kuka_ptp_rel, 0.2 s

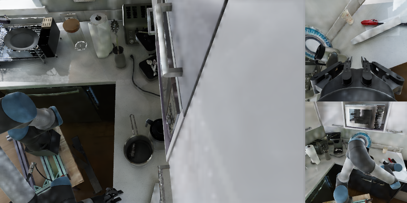R joints -244 -69 112 -139 -44 -28, 522 -366 145, 68 25 -69, -32 -74 -59, 32. Camera 686 -410 1238, 3 45 -89, 100 -7 0

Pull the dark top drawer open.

PTP_REL {A1 -5.17, A2 2.74, A3 3.98, A4 2.37, A5 3.01, A6 -2.69}
